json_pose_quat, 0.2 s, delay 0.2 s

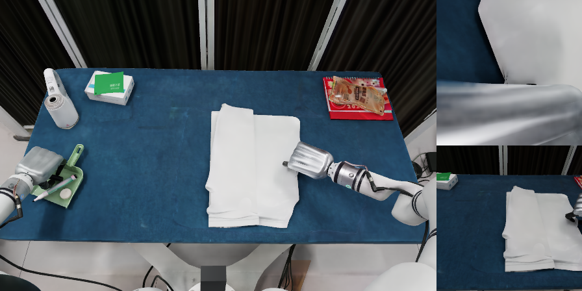R 402 -245 12, 2 10 -100, 37 92 10, 9, tips -18 98 106, -37 112 135, -42 82 97, -58 80 90, -63 82 58. L 357 464 13, 0 0 -100, 95 -32 0, 15, tips 6 94 115, 23 109 141, 29 82 92, 42 78 76, 60 72 74. Camera 21 -2 842, 48 -1 -88, 1 -100 1
{"right": {"position": [0.402, -0.245, 0.012], "rotation": [0.002, 0.189, 0.981, 0.049], "gripper": 0.009, "thumb": [-0.018, 0.098, 0.106], "index": [-0.037, 0.112, 0.135], "middle": [-0.042, 0.082, 0.097], "ring": [-0.058, 0.080, 0.090], "little": [-0.063, 0.082, 0.058]}, "left": {"position": [0.357, 0.464, 0.013], "rotation": [0.000, -0.811, -0.585, 0.002], "gripper": 0.015, "thumb": [0.006, 0.094, 0.115], "index": [0.023, 0.109, 0.141], "middle": [0.029, 0.082, 0.092], "ring": [0.042, 0.078, 0.076], "little": [0.060, 0.072, 0.074]}}

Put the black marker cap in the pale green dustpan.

{"right": {"position": [0.402, -0.246, 0.012], "gripper": 0.000, "index": [-0.036, 0.111, 0.135]}, "left": {"position": [0.357, 0.464, 0.010], "rotation": [0.002, -0.811, -0.585, 0.002], "gripper": 0.028, "thumb": [0.006, 0.094, 0.117], "index": [0.023, 0.112, 0.142]}}
